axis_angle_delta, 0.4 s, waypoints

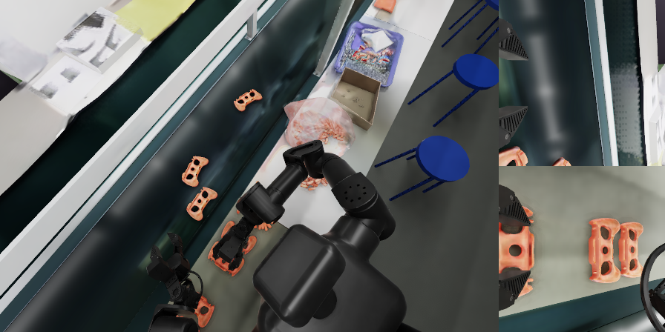R 212 119 38, -10 64 -76, 99 14 -1, 58. L 429 212 104, 81 -9 -58, -11 -99 0, 59. Camera 164 23 1018, 22 -26 -94, -75 -66 0

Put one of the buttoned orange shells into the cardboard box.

right position: 2.9 -1.6 3.8; rotation: 0.17 -0.06 -0.98 12.9; gripper: 5.9
left position: 0.0 0.0 0.0; rotation: 0.72 -0.06 0.69 0.1; gripper: 6.0
